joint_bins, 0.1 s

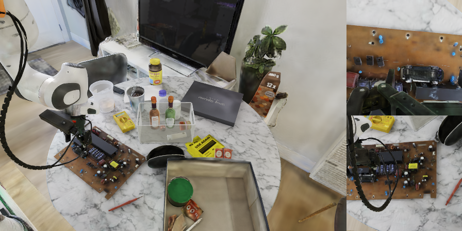R joints 12 21 10 -144 3 150 11, 335 160 62, -32 -2 -95, -11 99 2, 88. Camera 133 -471 745, 60 42 -68, 59 -80 3

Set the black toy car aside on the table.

128 128 128 128 128 128 128 255
